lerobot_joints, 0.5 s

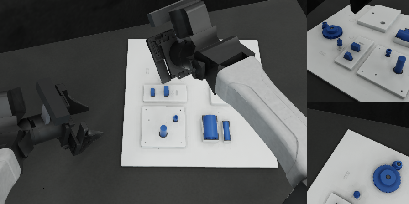R joints 12 122 111 -36 0 0, 534 -140 140, 66 14 -73, 21 -98 0, 59. L joints -6 120 87 -18 58 46, 471 76 90, 25 -88 -41, -96 -28 1, 73. Camera 169 6 763, 42 -11 -90, -27 -96 -1
{"right_j1.pos": 11.6, "right_j2.pos": 122.2, "right_j3.pos": 111.4, "right_j4.pos": -36.4, "right_j5.pos": 0.0, "right_j6.pos": -0.2, "right_grip.pos": 80, "left_j1.pos": -6.0, "left_j2.pos": 119.8, "left_j3.pos": 86.7, "left_j4.pos": -17.5, "left_j5.pos": 57.8, "left_j6.pos": 45.5, "left_grip.pos": 99}

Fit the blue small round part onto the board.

{"right_j1.pos": 11.6, "right_j2.pos": 122.2, "right_j3.pos": 111.7, "right_j4.pos": -36.4, "right_j5.pos": 0.0, "right_j6.pos": -0.3, "right_grip.pos": 81, "left_j1.pos": -6.0, "left_j2.pos": 119.8, "left_j3.pos": 86.7, "left_j4.pos": -17.5, "left_j5.pos": 57.8, "left_j6.pos": 45.5, "left_grip.pos": 99}
